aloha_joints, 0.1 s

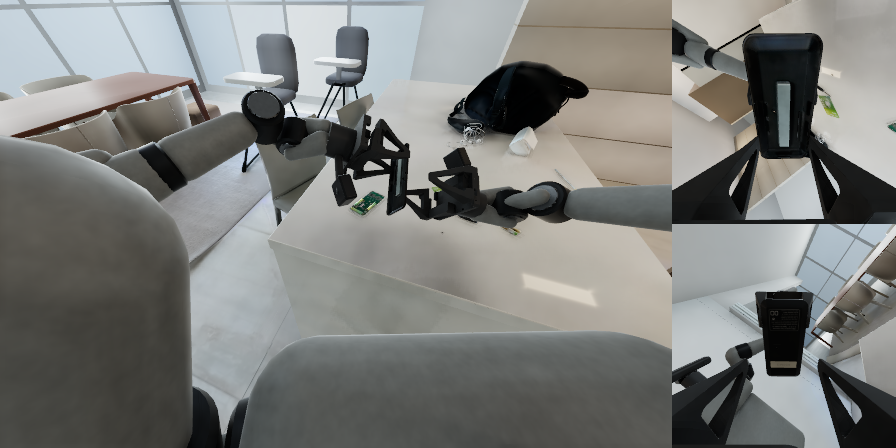R joints -61 69 -80 -99 108 20 -82, 410 -99 205, 0 94 34, 50 30 -82, 84. L joints -51 46 -41 -113 -58 -51 1, 445 -55 240, 1 -94 -34, 49 30 -82, 58. Torso joints 640. Base. Camera 63 61 459, 71 -1 -71, -2 -100 0
[-0.883, 0.811, -0.719, -1.971, -1.006, -0.893, 0.017, 0.65, -1.065, 1.198, -1.388, -1.732, 1.891, 0.347, -1.432, 0.93, 0.640, 0.000, 0.000, 0.000]

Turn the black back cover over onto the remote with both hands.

[-0.883, 0.811, -0.719, -1.971, -1.006, -0.893, 0.017, 0.58, -1.066, 1.198, -1.385, -1.742, 1.907, 0.351, -1.409, 0.94, 0.640, 0.000, 0.000, 0.000]
